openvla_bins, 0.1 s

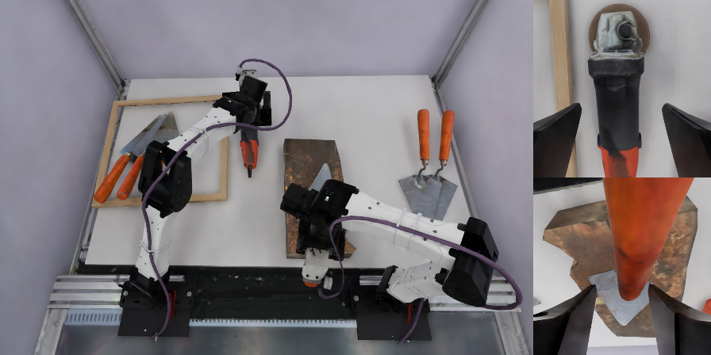R 135 137 861, 4 50 87, -98 -13 12, 55. L -55 -186 1074, 0 -30 95, 100 -4 -1, 87. Camera 964, -3 -47 -88

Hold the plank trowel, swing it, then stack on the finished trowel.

128 129 130 128 128 128 158 129 131 133 128 128 128 254
